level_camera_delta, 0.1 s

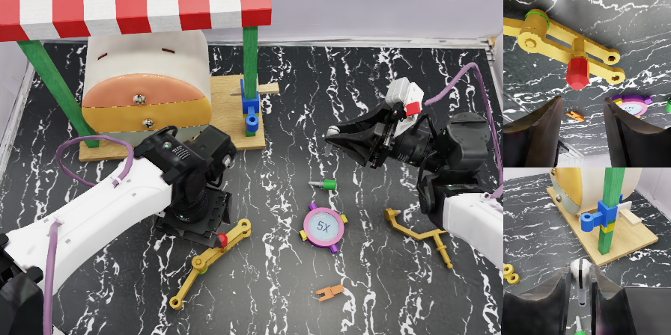R 146 649 389, -92 0 39, 39 0 92, 19. L -59 745 247, 3 100 2, 30 -2 95, 41. Camera 853, 0 90 44, 100 0 0

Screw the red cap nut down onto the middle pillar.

R500500500500500500481 L497500497499500501499
